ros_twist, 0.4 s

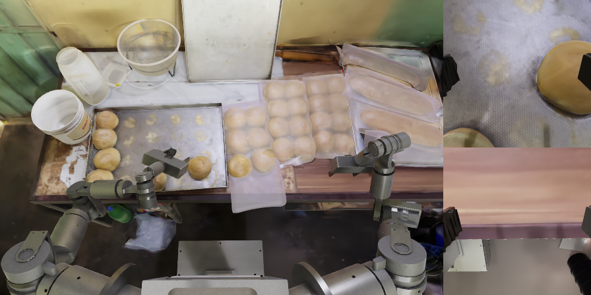R 419 -532 121, 2 -1 -100, 0 -100 1, 96. L 507 179 118, 56 -25 -79, -41 -91 0, 90. Camera 48 -18 1317, 38 0 -92, 0 -100 0

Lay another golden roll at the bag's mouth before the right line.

right_twist: {linear: {x: 0.000, y: 0.000, z: 0.000}, angular: {x: 0.00, y: 0.00, z: 0.00}}
right_gripper: {position: 0.096}
left_twist: {linear: {x: 0.024, y: 0.271, z: -0.010}, angular: {x: 0.02, y: 0.04, z: -0.14}}
left_gripper: {position: 0.088}
